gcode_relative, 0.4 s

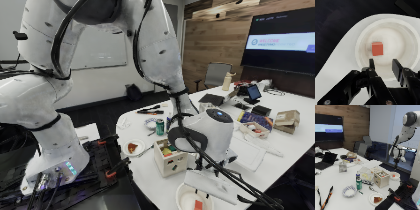R 422 -353 131, 0 -3 -100, -55 84 -3, 36. Camera 126 -511 649, 46 77 -44, 86 -52 0

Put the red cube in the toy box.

G91 G1 X0.3 Y-4.1 Z-4.0 A0.2 B0.2 C0.5 S35.7
